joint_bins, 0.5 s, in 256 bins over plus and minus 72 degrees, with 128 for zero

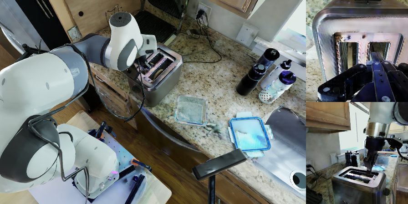R joints 11 -26 3 -150 -3 138 17, 434 98 230, 22 -2 -98, 2 100 -2, 0. Camera 40 -292 984, 34 29 -90, 64 -77 -1

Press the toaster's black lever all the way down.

130 101 131 108 129 127 131 1
